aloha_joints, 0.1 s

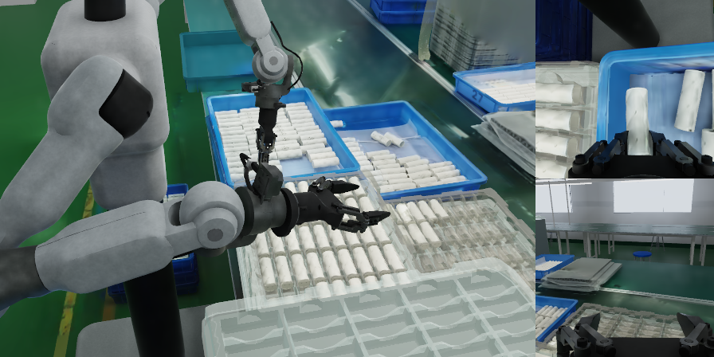R joints 68 -56 -102 137 52 -25 -15, 418 -334 380, 94 25 -23, 26 -97 0, 89. L joints 120 55 -49 -112 18 -28 12, 324 159 138, -18 -31 -93, 0 95 -31, 25. Camera 85 -1005 926, 18 80 -57, 98 -21 0
[2.096, 0.956, -0.851, -1.953, 0.319, -0.480, 0.208, 0.28, 1.182, -0.975, -1.773, 2.396, 0.914, -0.433, -0.270, 1.00]

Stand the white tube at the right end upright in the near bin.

[2.031, 0.905, -0.833, -2.035, 0.430, -0.348, 0.218, 0.17, 1.182, -0.975, -1.773, 2.396, 0.914, -0.433, -0.270, 1.00]
